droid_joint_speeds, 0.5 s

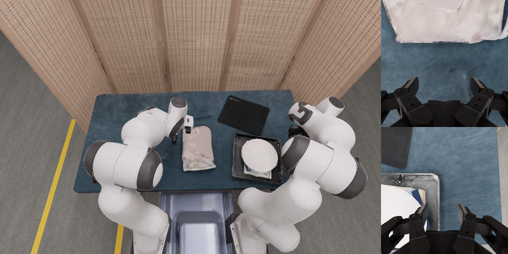R joints -49 8 15 -129 6 133 -75, 447 -525 173, 2 11 -99, -13 -98 -12, 49. L joints -21 1 6 -143 12 141 19, 447 151 147, 0 14 -99, -100 -1 0, 84. Camera -126 28 1239, 50 2 -86, 3 -100 -1

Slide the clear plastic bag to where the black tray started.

done
